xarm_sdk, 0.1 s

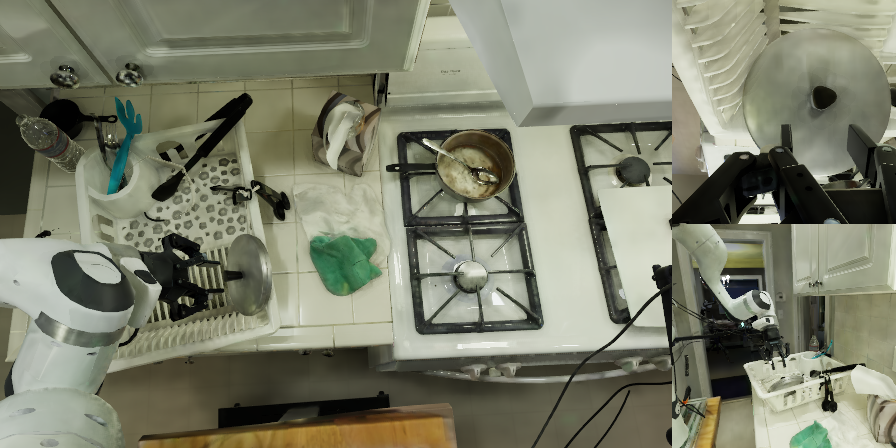R 405 102 171, 7 -54 -84, 99 13 1, 46. Camera 254 -98 975, 28 -2 -96, -8 -100 0
arm.set_servo_cartesian([405.2, 101.6, 171.3, 179.5, 32.7, 97.0])
arm.set_gripper_position(439)

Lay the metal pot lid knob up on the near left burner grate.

arm.set_servo_cartesian([411.6, 117.6, 167.4, 180.3, 33.1, 98.4])
arm.set_gripper_position(435)
